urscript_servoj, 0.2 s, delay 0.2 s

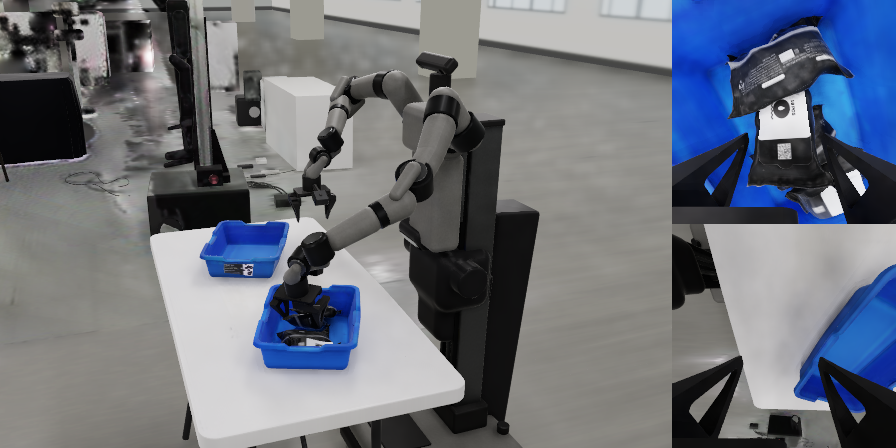R joints -53 74 -74 -141 -7 58 -58, 301 -192 153, -2 -2 -100, 100 -2 -2, 89. L joints -46 33 -44 -48 -29 -47 -73, 473 256 53, -19 -17 -97, -72 70 2, 89. Camera 912 1701 854, -32 -88 -34, -94 34 0
servoj([-0.9244, 1.2868, -1.2953, -2.4559, -0.1272, 1.0185, -1.0139]) # right
rq_move(2) # right
servoj([-0.8046, 0.5801, -0.7649, -0.8464, -0.5001, -0.8121, -1.2802]) # left
rq_move(2) # left

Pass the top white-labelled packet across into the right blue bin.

servoj([-0.7921, 0.5702, -0.7524, -0.8395, -0.5188, -0.8157, -1.2553]) # left
rq_move(43) # left
